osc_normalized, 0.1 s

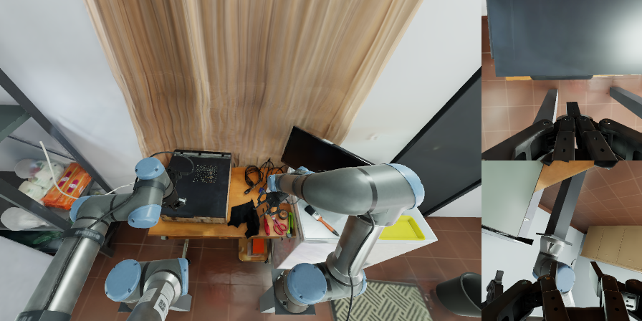R 308 -172 205, -55 76 -35, -70 -65 -31, 41. L 262 200 320, 8 -1 -100, -2 -100 0, 1. Camera -108 -61 1075, 65 -2 -76, 1 -100 3

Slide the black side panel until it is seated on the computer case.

[0.006, -0.055, -0.067, -0.142, -0.140, 0.147, 0.08, -0.017, -0.032, -0.083, 0.000, 0.019, 0.003, 0.99]
